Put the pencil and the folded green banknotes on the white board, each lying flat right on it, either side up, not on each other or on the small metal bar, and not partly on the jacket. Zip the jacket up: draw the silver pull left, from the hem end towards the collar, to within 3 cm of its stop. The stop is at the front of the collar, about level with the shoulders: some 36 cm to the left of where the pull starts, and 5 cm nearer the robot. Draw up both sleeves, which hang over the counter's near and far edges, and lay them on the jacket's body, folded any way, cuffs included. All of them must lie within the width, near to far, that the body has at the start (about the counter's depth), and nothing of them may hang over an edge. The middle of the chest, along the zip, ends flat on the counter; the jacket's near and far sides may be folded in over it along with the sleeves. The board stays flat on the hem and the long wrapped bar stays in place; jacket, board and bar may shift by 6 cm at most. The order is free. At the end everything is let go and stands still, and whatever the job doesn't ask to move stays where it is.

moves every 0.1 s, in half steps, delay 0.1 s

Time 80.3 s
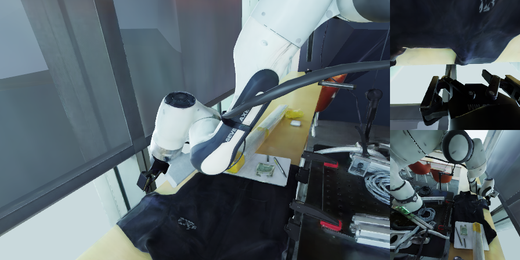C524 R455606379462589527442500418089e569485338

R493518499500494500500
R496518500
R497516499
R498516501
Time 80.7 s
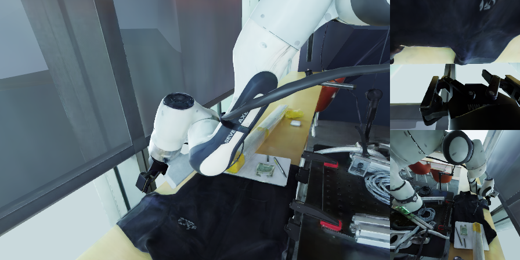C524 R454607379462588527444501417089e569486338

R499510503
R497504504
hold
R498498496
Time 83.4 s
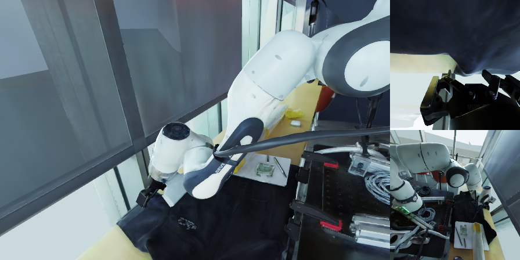C524 R447627384460588526445501416089e568512343

R498506501
R498504501
R500506500
R500504500
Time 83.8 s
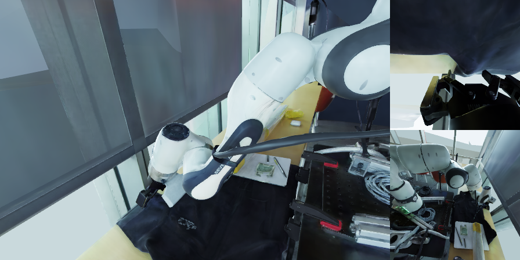C524 R447627384461588526445500416089e568513343

R500504500
hold
hold
R500500500500502500460
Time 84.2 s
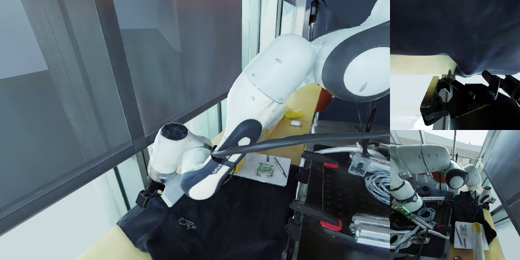C524 R447628384461589526445500417089e568514343

R502500499500502500460
R502500499500500500460
R502498499500500500460
R504500503500500500460
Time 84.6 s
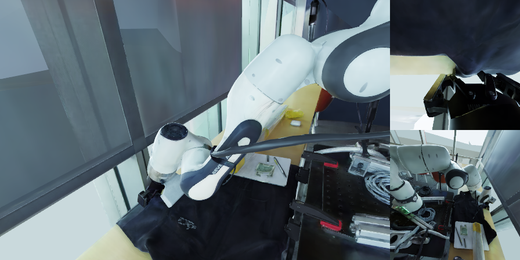C524 R447628384461589526444500417065e568514343

R504500503500500500460
R503502501500500500460
R503502501500500500460
R503502501500500500460
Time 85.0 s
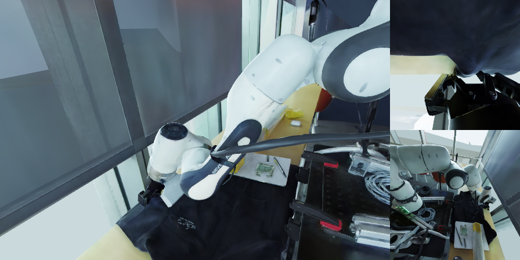C524 R447628384461589526444500417062e568514343

R503502501
R503502501
R503502501
hold
R503502501
R503502501
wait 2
R503502501
hold
R503502501
R503502501
R507462496
R510424493
R523390484
R537362475
R557354463
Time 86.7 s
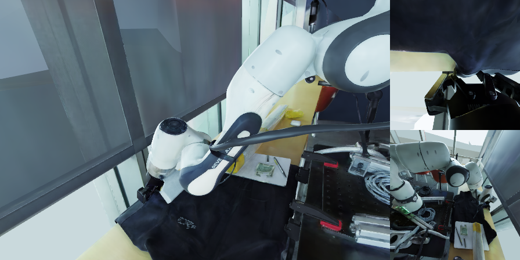C524 R447622384461589525444499417062e568508343

R575354449
R595368435
R584400445
R594412438
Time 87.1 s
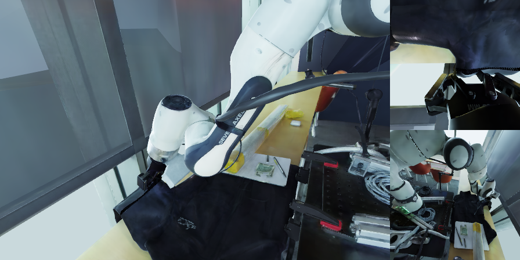C524 R452606380461589525445500417062e569488340

R602430436
R608442431501502502490
R605452432
R610468430504502504490
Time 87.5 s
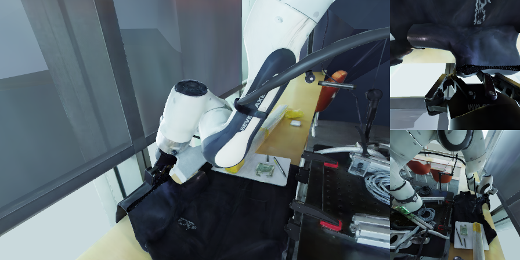C524 R461598374460588526445500416062e572474333

R616482427507502510490
R611490431508504512490
R615510430507504514490
R613526431506504513490
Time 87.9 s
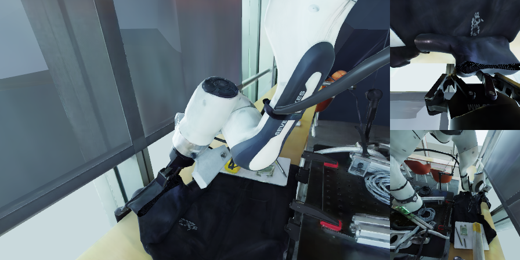C524 R471594367454583531446501416060e574467318

R607536436504504513490
R582538453503504510490
R568546462503506510490
R556550472504506507490
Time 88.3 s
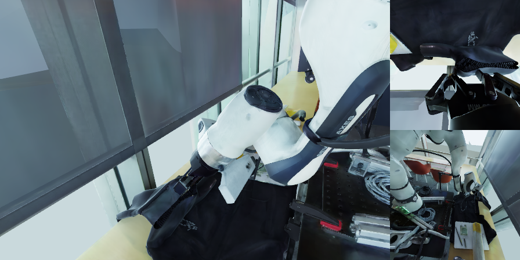C524 R482594359449579534446501416058e576468300

R548552476504506507490
R542552481504504507490
R537552484503504505490
R532550488500504504490
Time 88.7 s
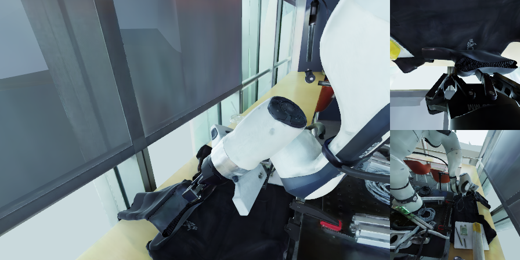C524 R487596355445576536446501416057e577473291

R529550490502504504490
R525548492502504504490
R522544496503504505490
R513530498501504506460
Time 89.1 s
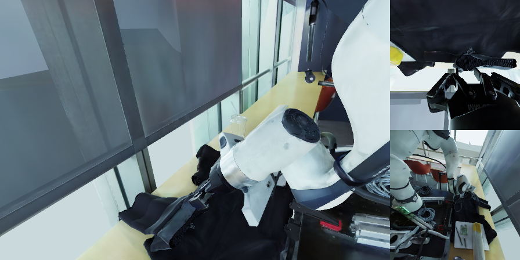C524 R491601354445575537446502416047e577477286

R502510495497502508460
R494496492497502508463
R500500500500500500469
R500500500500500500476
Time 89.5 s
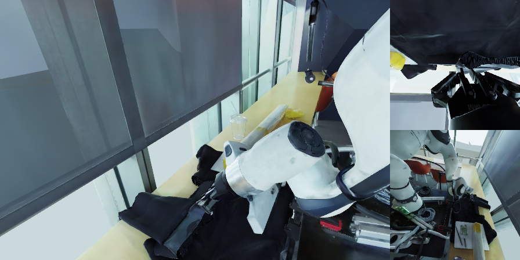C524 R494605354446574539445503416019e576483284

R500500500500500500486
R496496497
R496494496
R493492495
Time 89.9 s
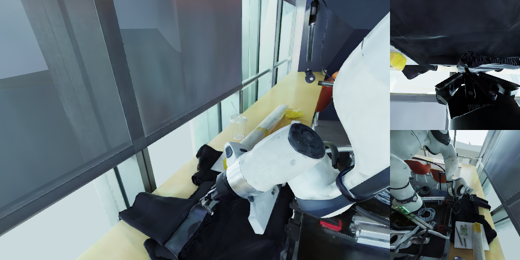C524 R495606355446575539445504416000e576484284

R493490495
R493490495
R496492496
R498492496
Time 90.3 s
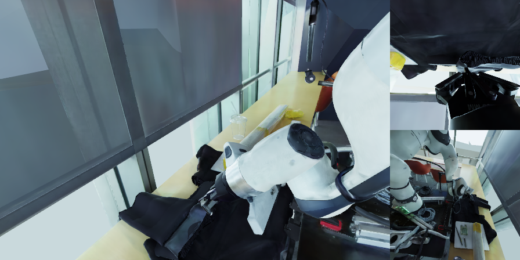C524 R494606355446574539446504416000e576484284

R501494497
R502494499
R504496498
R504498498
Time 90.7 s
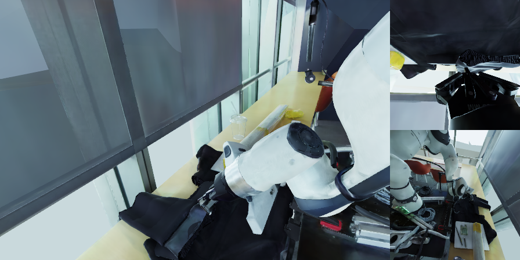C524 R493606355445574539446504416000e576484283

R504498500
R504498500
R496462504
R486424512498500496500
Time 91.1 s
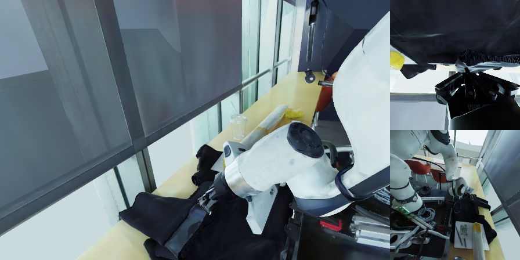C524 R493605355445574539446503416000e576483284

R461436524496498493540
R444460535493498490540
R428492545492496488540
R435508539494496492540
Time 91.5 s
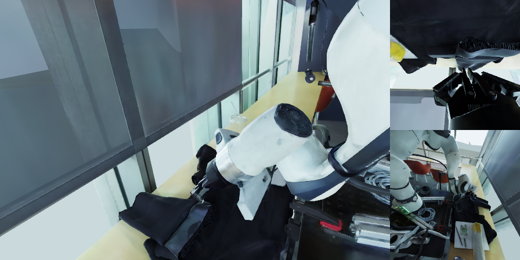C524 R489598357447576538445504416018e577476289

R426520539494494492540
R419528536496492491539
R409534536495492489529
R423524529495492494520
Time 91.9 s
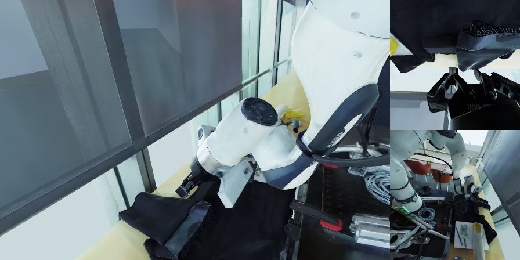C524 R480600364450579536446504416055e573474302

R419522536495494494511
R417526539494494492500
R412532539494494492500
R423528534495492494500
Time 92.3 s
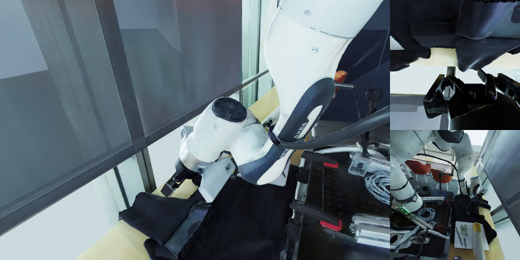C524 R470602369453582533447504415070e570476315

R429528533496492496500
R438534528497494495500
R444538521497494495500
R449540519496494496500
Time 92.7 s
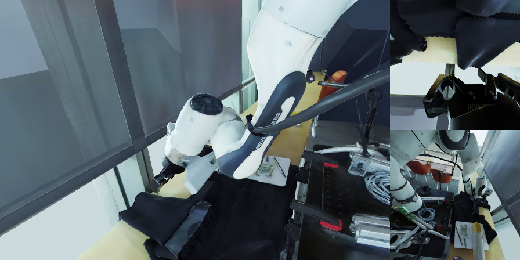C524 R462603374455584531448504415070e569478326

R454538516496494497500
R461536515496496497500
R467534514
R470532511
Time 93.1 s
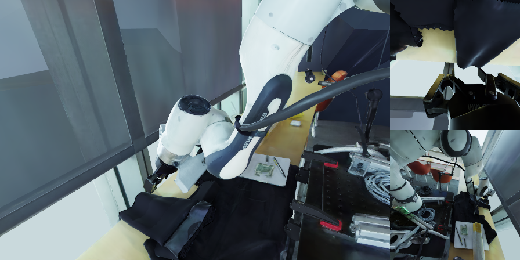C524 R457604376456585530449504414070e568482331

R471532510496496497500
R472532512496496497500
R476530510
R482528509
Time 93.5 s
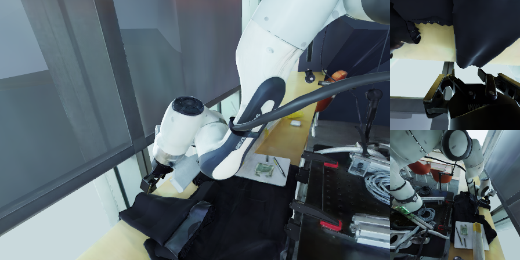C524 R454605377457585530449505414070e568485334

R487528504
R492526502
R493526499
R494524501
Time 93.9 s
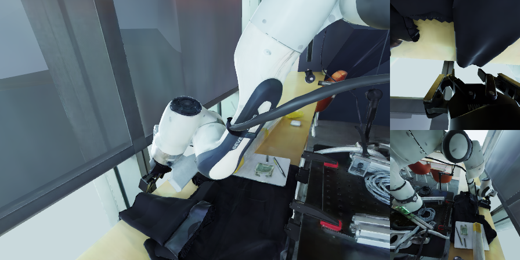C524 R453606378457585530450504414070e568486335

R494522501
R495516503
R496508502
hold
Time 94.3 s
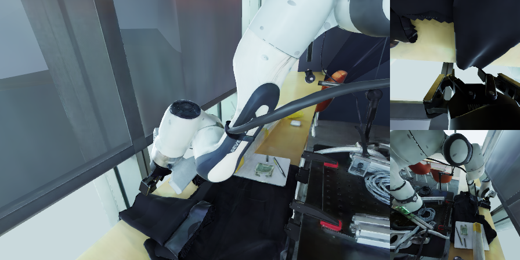C524 R452609378457586528451504413070e568488336

hold
R501496497
R504498498
R504498498
